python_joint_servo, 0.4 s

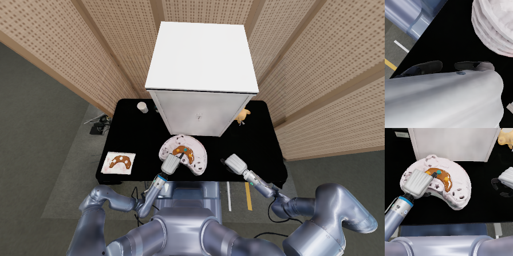R joints 35 -63 -19 -101 -94 68 -16, 271 -249 141, -12 23 -97, 78 63 6, 20, tips 6 101 107, -7 122 137, -14 88 86, -30 82 72, -47 87 66. L joints -31 -110 8 -95 77 86 54, 311 44 132, 27 -39 -88, 84 -34 41, 66, tips -14 97 127, -8 150 141, 8 84 88, 24 83 75, 41 91 65. Camera 222 -24 901, 37 -1 -93, 0 -100 2
right.servo_j([0.608, -1.107, -0.336, -1.761, -1.649, 1.189, -0.272])
right.gripper.move(0.020)
right.move_thumb(0.006, 0.101, 0.107)
right.move_index(-0.007, 0.122, 0.137)
right.move_middle(-0.014, 0.088, 0.086)
right.move_ring(-0.030, 0.082, 0.072)
right.move_little(-0.047, 0.087, 0.066)
left.servo_j([-0.539, -1.925, 0.146, -1.657, 1.343, 1.504, 0.939])
left.gripper.move(0.066)
left.move_thumb(-0.014, 0.097, 0.127)
left.move_index(-0.008, 0.150, 0.141)
left.move_middle(0.008, 0.084, 0.088)
left.move_ring(0.024, 0.083, 0.075)
left.move_little(0.041, 0.091, 0.065)

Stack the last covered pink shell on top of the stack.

right.move_index(-0.007, 0.123, 0.137)
right.move_little(-0.047, 0.087, 0.067)
left.servo_j([-0.539, -1.929, 0.146, -1.647, 1.343, 1.502, 0.931])
left.gripper.move(0.023)
